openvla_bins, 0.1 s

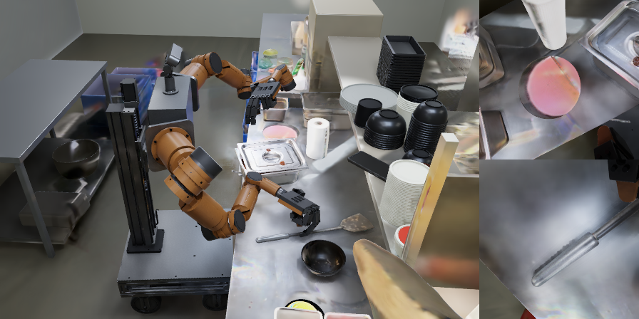R 275 305 1835, -11 89 43, -33 -44 83, 36, tips -96 -77 146, -94 -112 148, -71 -130 147, -37 -91 43, -19 -109 35. L 111 -238 2275, 7 81 58, 18 57 -81, 151, tips -94 47 167, -184 208 115, -160 232 111, -37 90 43, -19 109 34. Base. Camera 1324, 0 -83 -56

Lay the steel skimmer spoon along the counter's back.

129 128 128 128 128 127 61 128 128 128 128 128 128 128 128 128 128 128 128 128 128 128 128 128 128 128 128 128 255 128 128 128 128 128 128 128 128 128 128 128 128 128 128 128 128 128 128
